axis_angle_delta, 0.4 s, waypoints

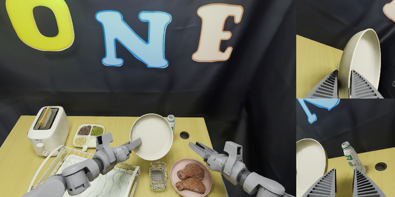R 534 -266 211, 79 51 -34, 34 -83 -44, 39. L 550 3 210, 73 -54 -42, -23 -77 60, 27. Camera 0 -22 963, 75 -3 -66, -1 -100 3

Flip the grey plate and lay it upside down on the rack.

right position: -0.9 -1.1 -0.9; rotation: -0.28 0.96 0.02 0.8; gripper: 4.0
left position: -3.3 11.1 1.1; rotation: 0.28 -0.93 0.23 26.2; gripper: 0.0
